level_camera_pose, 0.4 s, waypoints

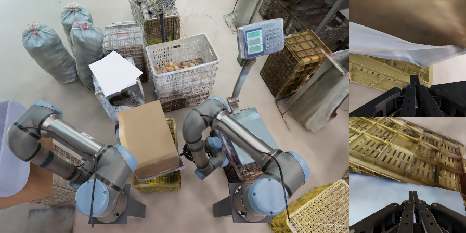R 27 1385 433, -65 76 1, 31 28 -91, 1. L -344 1385 308, 72 67 -20, 27 -53 -81, 1. Camera 1733, -2 88 47, 100 2 0
R507846358435576501531528409001 L414846327572567480527447419001

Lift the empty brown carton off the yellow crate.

R506847358436577501531528409001 L415847327572567481528448419001
